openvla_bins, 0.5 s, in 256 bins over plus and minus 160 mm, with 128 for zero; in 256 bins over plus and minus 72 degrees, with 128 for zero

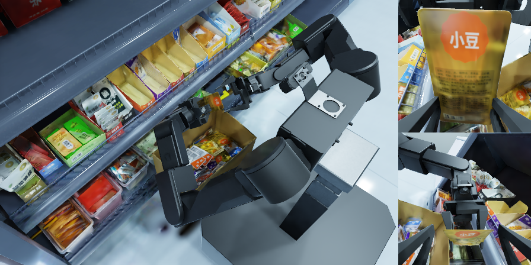R 85 -118 1109, -88 42 -23, -40 -91 -12, 83. L 21 -101 1174, 62 -42 66, 43 89 16, 57. Camera 1455, 0 -56 -83

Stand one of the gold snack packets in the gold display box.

127 129 126 128 128 128 215 128 128 128 128 128 128 137
